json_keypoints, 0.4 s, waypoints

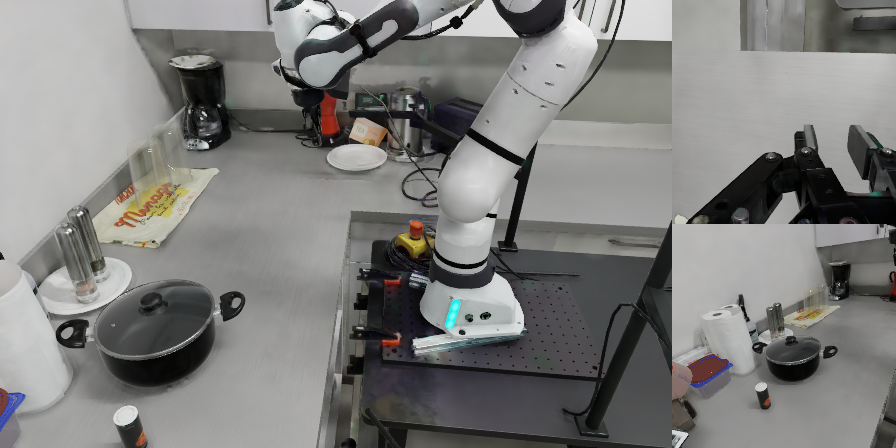R 333 -278 360, -11 -28 -95, -1 96 -28, 29. Camera 181 862 844, 8 -84 -54, -100 -9 0
{"arm": {"points": [347.3, -244.8, 474.8, 333.7, -302.0, 367.3, 333.3, -254.6, 353.5]}}

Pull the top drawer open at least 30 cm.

{"arm": {"points": [278.6, -310.9, 366.3, 257.6, -380.9, 268.9, 258.0, -344.2, 251.0]}}
